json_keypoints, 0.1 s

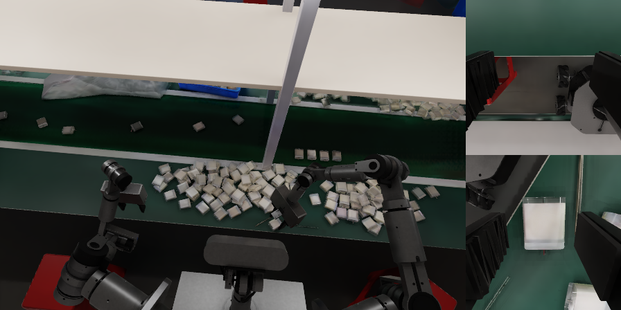R 354 -146 54, -12 16 -98, 82 57 -1, 51. L 338 447 101, -4 1 -100, -1 -100 -1, 72. Camera -88 20 1179, 55 3 -83, 9 -100 2
{"right": {"points": [369.3, -165.8, 171.0, 325.1, -166.3, 53.9, 383.7, -125.8, 53.3]}, "left": {"points": [342.8, 445.1, 221.3, 337.4, 400.8, 100.8, 338.5, 492.5, 102.0]}}

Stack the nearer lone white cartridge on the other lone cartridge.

{"right": {"points": [369.1, -164.1, 166.1, 325.1, -164.7, 48.9, 383.2, -123.9, 48.4]}, "left": {"points": [342.9, 445.0, 221.3, 337.4, 400.6, 100.8, 338.6, 492.4, 102.0]}}
